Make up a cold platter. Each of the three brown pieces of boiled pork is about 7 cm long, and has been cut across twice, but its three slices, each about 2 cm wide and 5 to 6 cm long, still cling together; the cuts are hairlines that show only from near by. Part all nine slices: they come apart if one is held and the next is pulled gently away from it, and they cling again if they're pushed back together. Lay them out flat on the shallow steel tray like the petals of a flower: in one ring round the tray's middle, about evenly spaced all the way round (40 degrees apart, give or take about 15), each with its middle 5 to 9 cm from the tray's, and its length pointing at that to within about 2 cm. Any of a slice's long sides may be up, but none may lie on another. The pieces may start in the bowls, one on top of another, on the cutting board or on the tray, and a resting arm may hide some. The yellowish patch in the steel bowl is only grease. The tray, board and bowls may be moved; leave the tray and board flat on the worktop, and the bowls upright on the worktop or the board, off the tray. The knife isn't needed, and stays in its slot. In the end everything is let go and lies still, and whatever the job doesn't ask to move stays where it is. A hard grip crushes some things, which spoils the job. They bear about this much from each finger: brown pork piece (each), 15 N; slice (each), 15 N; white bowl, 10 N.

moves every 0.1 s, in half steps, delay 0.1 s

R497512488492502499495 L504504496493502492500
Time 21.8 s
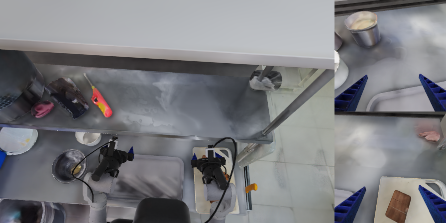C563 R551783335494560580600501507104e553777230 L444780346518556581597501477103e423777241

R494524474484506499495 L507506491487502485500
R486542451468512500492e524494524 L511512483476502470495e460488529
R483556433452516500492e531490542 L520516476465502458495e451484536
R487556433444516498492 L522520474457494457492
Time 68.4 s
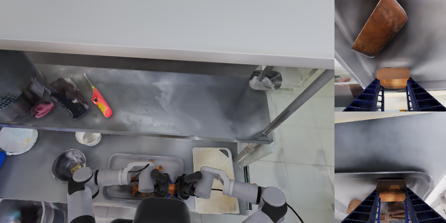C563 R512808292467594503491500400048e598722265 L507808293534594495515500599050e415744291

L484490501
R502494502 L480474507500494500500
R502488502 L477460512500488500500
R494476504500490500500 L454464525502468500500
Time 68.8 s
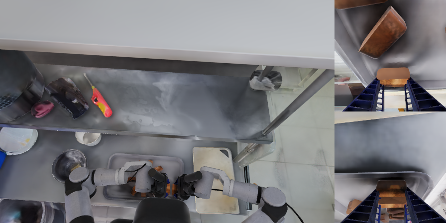C563 R512808292467594502491499400048e598721265 L503805293533594495512501599050e411743290

R488468507500480502500 L431472537502452500500
R479474520502462502500 L409486545500440500500
R472482524502446500500 L404492551500434500500e424506445
R466488531502440500500 L399498550500432500500e431510441
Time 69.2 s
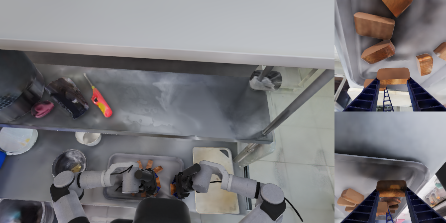C563 R509803292467594494514499401048e594720270 L488800302533594508474500597050e398740285

R466492531502438500500 L397498548500430500500
R466494531500438500500 L397502550500432500500
R466494531500438500500e417524550 L397504550500432500500
R466496531502438500500e409522545 L415512542500444500500
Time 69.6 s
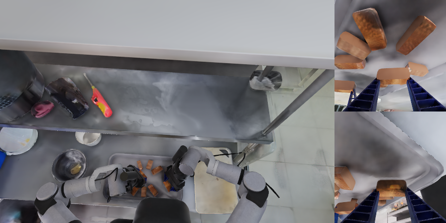C563 R502802296473594479558499419048e579723282 L467800312525594523430501571050e386740274

R464498527500438500500 L432520533502456502500e485520463
R464498529500438500500 L459530519500474502500e498530470
R466502529500438500500 L484536505498490500500
R472510524500448500500 L496524504
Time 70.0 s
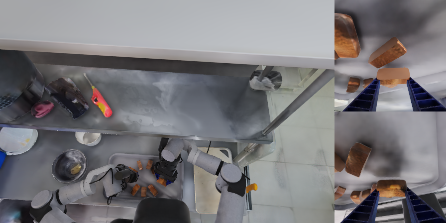C563 R495802301485594469590500456048e559725290 L455805318517594529414500551050e383743268

R477514520500456498500 L500516498
R489522513502474498500 L502506500500500500514
R495526508502490498500 L500502500500500500514
R500522506 L500498500500500500508
